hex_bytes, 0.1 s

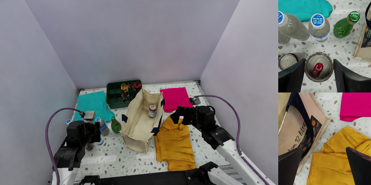R 217 669 362, -36 48 80, 92 32 22, 85. L -260 673 262, -1 66 75, 100 1 1, 53. Camera 901, -2 78 62, 100 2 0

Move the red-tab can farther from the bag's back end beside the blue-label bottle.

80080080080080080000076B7DC86581A8037F2DBC
